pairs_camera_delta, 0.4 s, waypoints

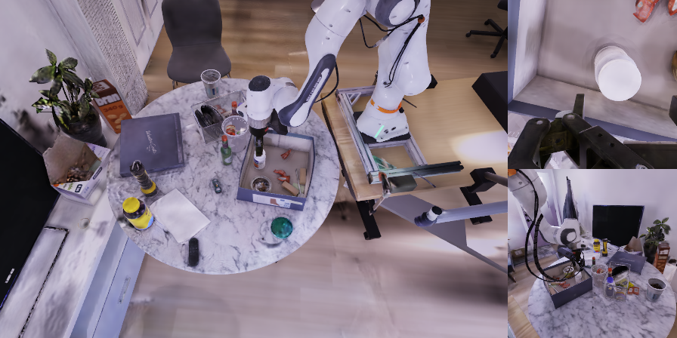R 19 -90 1234, 0 53 85, 3 85 -53, 80. Camera 1136, 0 -53 -85

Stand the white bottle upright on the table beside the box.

position x=+1 y=+42 z=+65 rotation rx=+0.0 ry=-0.2 rz=+0.7 grip=+1
